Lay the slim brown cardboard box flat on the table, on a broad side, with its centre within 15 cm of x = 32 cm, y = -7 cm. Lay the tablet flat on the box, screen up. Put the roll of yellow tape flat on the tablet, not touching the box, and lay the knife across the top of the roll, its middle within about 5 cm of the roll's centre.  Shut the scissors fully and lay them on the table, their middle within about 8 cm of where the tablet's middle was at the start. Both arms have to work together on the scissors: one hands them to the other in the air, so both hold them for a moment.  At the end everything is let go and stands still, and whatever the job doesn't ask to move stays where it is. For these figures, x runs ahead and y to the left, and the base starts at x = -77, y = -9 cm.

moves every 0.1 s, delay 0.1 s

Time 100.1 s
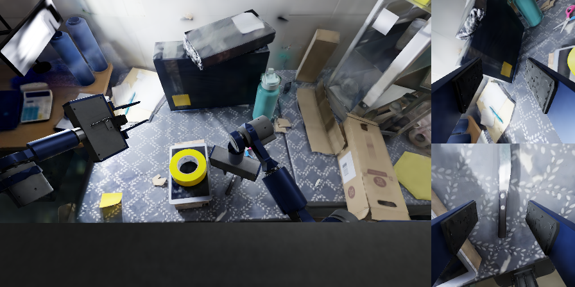C558 R517680329506599516592500462058e558620265 L443620354551541575532572439049e348605252 E500557

hold
R500502500500500500487
R500504499500500500487
R500505499500500500495
R500505500
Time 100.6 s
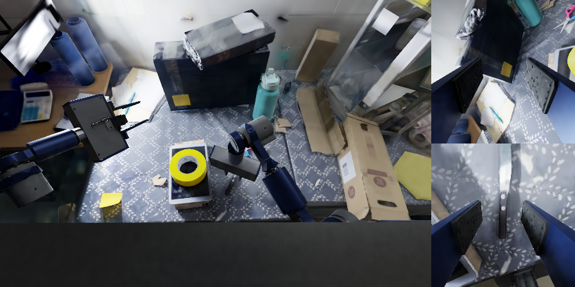C558 R517681329506598516592500462046e558620265 L443620354551541575532572439049e348605252 E500557

R500505500
R500505500
R500505500
R500505500
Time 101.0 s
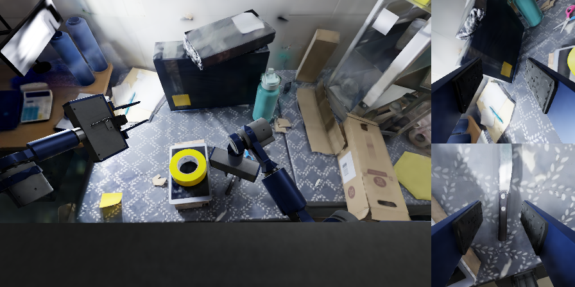C558 R517683329506598516593500462045e558620264 L443620354551541575532572439049e348605252 E500557

R500505500
R500505500
R501505499
R500505499
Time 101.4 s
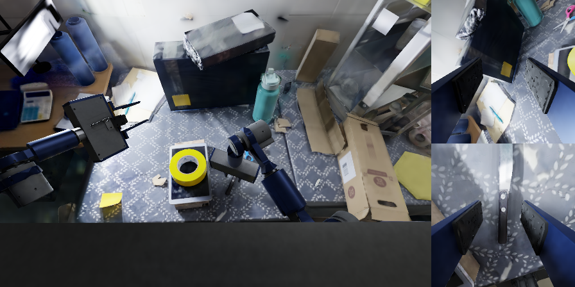C558 R517685329506598516593500462045e558620264 L443620354551541575532572439049e348605252 E500557

R500505500
R500505500
R500505500
R500503500
